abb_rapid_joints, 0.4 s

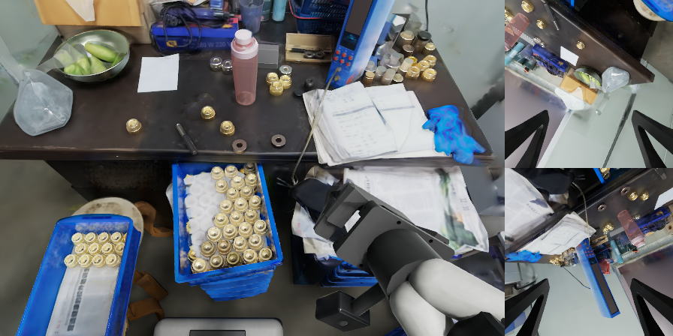R joints 45 68 126 -142 27 -40 -88, 275 -263 287, 77 -2 -63, 33 86 38, 89. L joints 46 70 127 -140 28 -37 -87, 282 258 297, 78 -2 -63, -33 83 -44, 89. Camera 139 -118 619, 52 -1 -86, -1 -100 1
T_ROB_R: MoveAbsJ [45.3,68.2,125.6,-142.2,26.8,-40.4,-87.7], vmax, fine, tool0;
T_ROB_R: g_MoveTo 89.3;
T_ROB_L: MoveAbsJ [46.3,69.6,126.6,-140.3,27.5,-36.9,-87.1], vmax, fine, tool0;
T_ROB_L: g_MoveTo 89.3;

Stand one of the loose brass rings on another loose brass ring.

T_ROB_L: MoveAbsJ [47.9,59.8,116.6,-140.5,15.8,-33.2,-68.6], vmax, fine, tool0;
T_ROB_L: g_MoveTo 66.3;
